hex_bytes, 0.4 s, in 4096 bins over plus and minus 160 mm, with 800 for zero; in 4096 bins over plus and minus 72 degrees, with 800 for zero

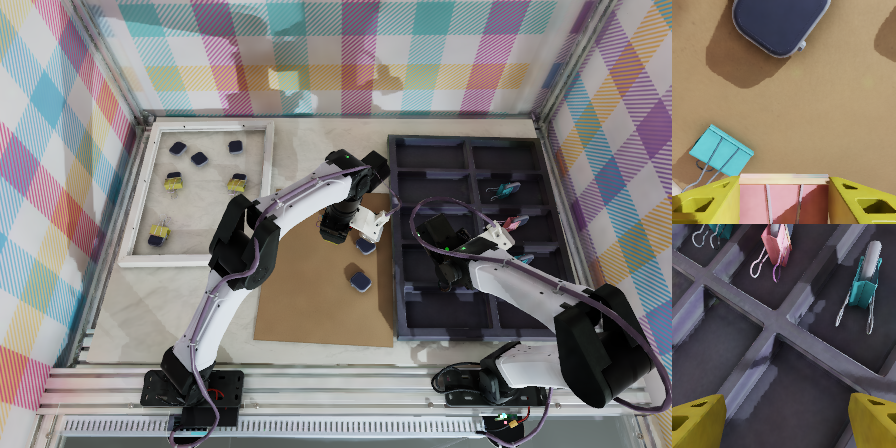R 295 866 432, 49 70 52, 56 19 -80, 61. L -4 891 517, -14 98 13, -33 8 -94, 42. Camera 960, -1 86 51, 100 1 0

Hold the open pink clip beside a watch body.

5144E94E9AA87EA85955798971D74773D98448AAEC
